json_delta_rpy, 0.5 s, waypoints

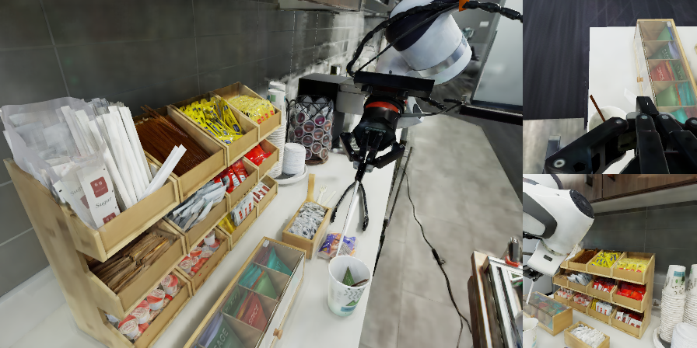R 427 86 305, 0 78 -63, 100 0 1, 2. Camera 362 608 571, 42 -77 -48, -87 -49 3

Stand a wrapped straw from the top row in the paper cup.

{"arm": {"position": {"x": -8.8, "y": -21.0, "z": -14.0}, "rotation": {"roll": -9.2, "pitch": 0.5, "yaw": 0.1}, "grip": 0.02}}
